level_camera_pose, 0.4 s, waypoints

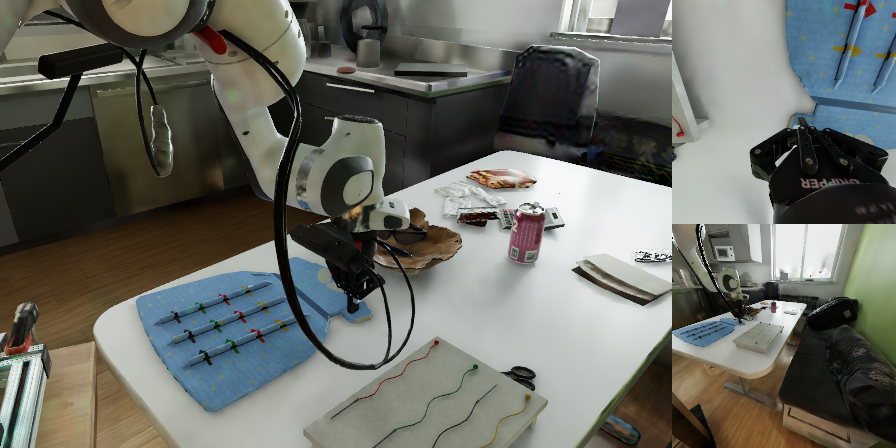R 31 544 778, -1 100 -1, -68 0 74, 1. Camera 572, 0 44 90, 100 0 0
R508636444499600499432500574001

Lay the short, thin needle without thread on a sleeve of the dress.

R510637445499600500433500574000
